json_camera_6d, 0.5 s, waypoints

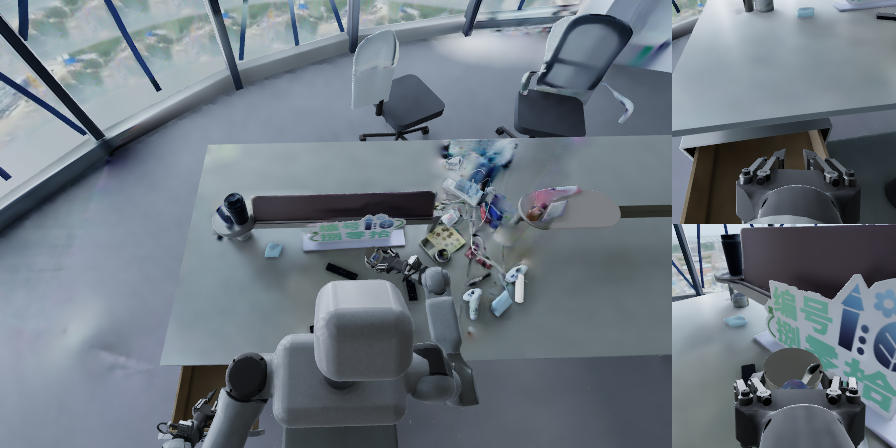R 156 136 1407, -69 -21 69, 60 -70 39, 73. L -445 636 1252, 11 -23 97, 99 12 -9, 27. Camera 1701, 0 -49 -87
{"right": {"position": [0.156, 0.136, 1.407], "rotation": [-0.401, -0.687, -0.606, 0.605, -0.695, 0.389], "gripper": 0.073}, "left": {"position": [-0.445, 0.636, 1.252], "rotation": [0.098, -0.965, -0.245, 0.989, 0.122, -0.088], "gripper": 0.027}}

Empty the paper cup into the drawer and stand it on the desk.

{"right": {"position": [0.116, 0.156, 1.402], "rotation": [-0.421, -0.661, -0.621, 0.546, -0.732, 0.408], "gripper": 0.066}, "left": {"position": [-0.405, 0.564, 1.247], "rotation": [0.138, -0.921, -0.363, 0.971, 0.198, -0.134], "gripper": 0.043}}
